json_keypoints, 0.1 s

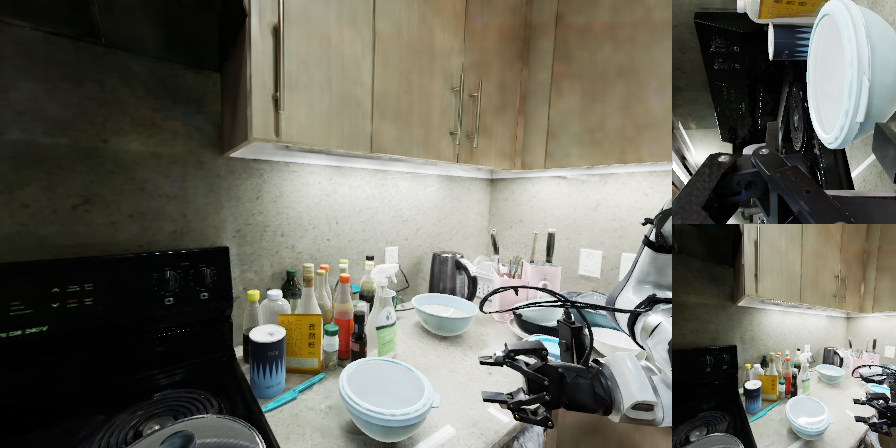R 464 18 149, 73 68 -13, -9 -10 -99, 64. Camera 165 480 469, 88 -46 -9, -46 -89 2
{"arm": {"points": [376.6, -63.0, 164.7, 467.3, 22.3, 190.4, 460.0, 13.7, 106.9]}}

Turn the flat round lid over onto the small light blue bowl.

{"arm": {"points": [369.3, -63.6, 165.8, 462.1, 20.9, 186.2, 451.2, 10.9, 103.4]}}
